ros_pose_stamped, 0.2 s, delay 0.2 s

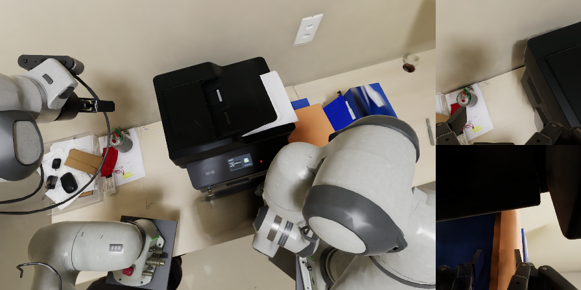R 329 -232 259, 92 -37 -17, 9 -22 97, 44. L 354 395 587, 48 -3 -88, -1 -100 3, 88. Camera 71 2 1114, 34 9 -93, 10 -99 -5
right_pose: {position: {x: 0.3295, y: -0.2316, z: 0.2592}, orientation: {x: 0.668, y: 0.373, z: 0.406, w: 0.500}}
right_gripper: {position: 0.0443}
left_pose: {position: {x: 0.3536, y: 0.3945, z: 0.5866}, orientation: {x: 0.969, y: 0.000, z: 0.248, w: 0.014}}
left_gripper: {position: 0.0876}

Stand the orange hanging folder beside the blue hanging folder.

right_pose: {position: {x: 0.3304, y: -0.2338, z: 0.2628}, orientation: {x: 0.668, y: 0.377, z: 0.405, w: 0.497}}
right_gripper: {position: 0.0004}
left_gripper: {position: 0.0882}
